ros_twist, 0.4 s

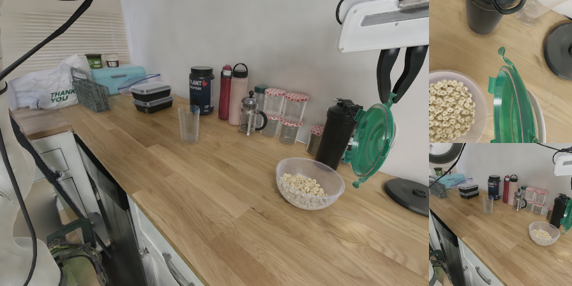R 583 -338 298, 6 -16 -99, 37 -91 17, 9. Camera 83 -343 394, 65 58 -49, 68 -74 3

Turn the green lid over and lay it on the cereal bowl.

twist: {linear: {x: 0.005, y: -0.010, z: -0.065}, angular: {x: -0.32, y: -0.13, z: 0.01}}
gripper: {position: 0.000}
